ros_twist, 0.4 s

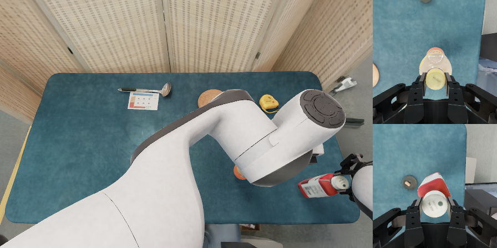R 306 -457 243, 0 0 -100, -100 0 0, 37. L 366 -210 263, 0 -2 -100, -100 -2 0, 28. Camera 225 -6 852, 39 2 -92, 2 -100 -1

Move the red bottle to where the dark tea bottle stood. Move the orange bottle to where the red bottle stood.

right_twist: {linear: {x: 0.000, y: 0.002, z: 0.002}, angular: {x: 0.00, y: 0.00, z: 0.00}}
right_gripper: {position: 0.000}
left_twist: {linear: {x: 0.001, y: -0.009, z: -0.076}, angular: {x: 0.00, y: 0.00, z: 0.00}}
left_gripper: {position: 0.000}
